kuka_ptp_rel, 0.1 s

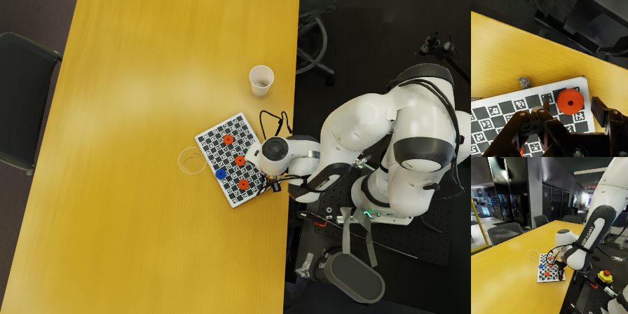R joints 8 3 -1 -162 -9 162 -15, 349 44 34, -5 -5 -100, -50 87 -2, 56. Camera 370 421 1404, 8 -29 -95, -96 -29 0

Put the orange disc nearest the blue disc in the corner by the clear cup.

PTP_REL {A1 0.08, A2 -1.75, A3 0.04, A4 0.58, A5 0.77, A6 -2.39, A7 -1.49}
GRIP(55.8)
